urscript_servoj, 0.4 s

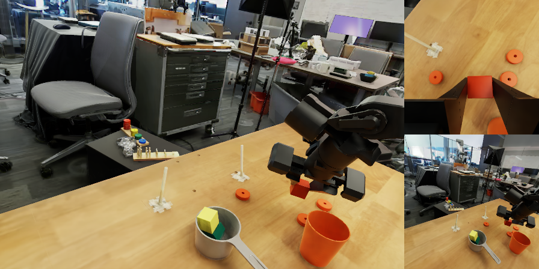R joints 12 149 131 -53 25 64, 574 52 90, 38 -35 -85, -81 -58 -13, 30. Camera 384 551 414, 66 -61 -44, -62 -77 13
servoj([0.2165, 2.5919, 2.2941, -0.9321, 0.4367, 1.1247])
rq_move(166)

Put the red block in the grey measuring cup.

servoj([0.2237, 2.5562, 2.3047, -0.9636, 0.4476, 1.1292])
rq_move(183)
